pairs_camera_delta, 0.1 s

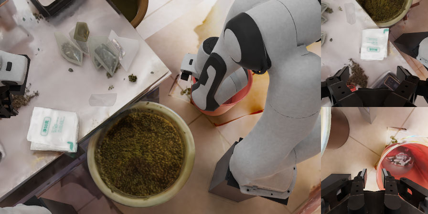R 155 -71 1336, -1 32 95, 31 -90 31, 29. L -382 -28 944, 2 33 94, -4 94 -33, 85. Camera 1648, 0 -32 -95

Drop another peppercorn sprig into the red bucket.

R: position x=-58 y=+50 z=-36 rotation rx=+0.1 ry=-0.6 rz=-3.4 grip=+1 | L: position x=+0 y=+0 z=+0
